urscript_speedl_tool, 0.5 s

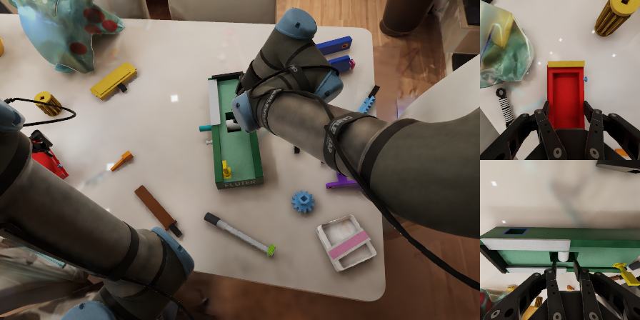R -65 677 503, -47 88 -5, 13 1 -99, 39. L -638 704 389, -12 98 13, 73 0 68, 70. Camera 758, -7 88 46, 100 8 0

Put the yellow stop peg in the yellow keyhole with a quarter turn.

speedl(in_tool([-0.067, 0.102, -0.039, -0.17, 0.31, -1.03]), a=5) # right
rq_move(142) # right
speedl(in_tool([0.000, 0.000, 0.000, 0.00, 0.00, 0.00]), a=5) # left
rq_move(167) # left
